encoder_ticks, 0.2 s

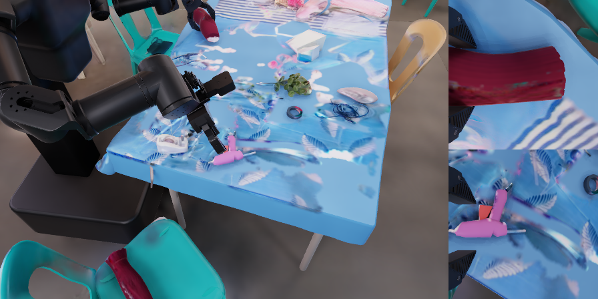R joints -62 -50 58 -92 -102 71 -30, 522 -205 102, 30 20 -93, 47 -88 -4, 66. L joints 23 27 36 -113 120 -12 72, 320 615 30, 38 26 -89, 79 42 46, 77. Camera 653 -825 817, -12 63 -76, 99 16 -2
1342,1482,2704,1001,886,2857,1705,66,2310,2357,2458,765,3413,1913,2870,77

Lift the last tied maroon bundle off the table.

1342,1482,2704,1001,886,2857,1705,66,2311,2368,2479,730,3418,1905,2909,36
